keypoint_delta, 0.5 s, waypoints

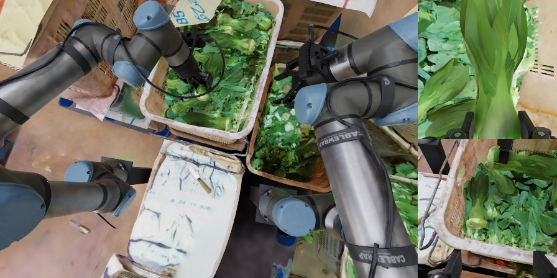R 166 574 258, -60 80 6, 10 0 100, 76. L -78 654 316, 32 94 -13, 87 -34 -35, 49. Camera 1543, -8 98 18, 100 9 0

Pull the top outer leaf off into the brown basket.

R395508497490494497492495505 L476485492378513445492485451
